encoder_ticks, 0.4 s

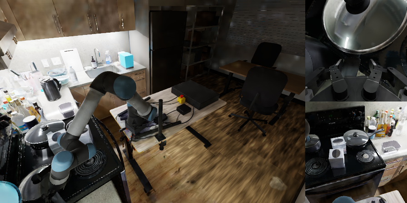R joints -169 -55 95 -149 -107 77, 687 200 82, 35 -23 -91, -88 -40 -24, 62. Camera 568 789 885, -58 -58 -56, -71 71 0
129,1427,3129,356,829,2919,62

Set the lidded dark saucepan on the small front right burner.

125,1416,3120,420,833,2872,62
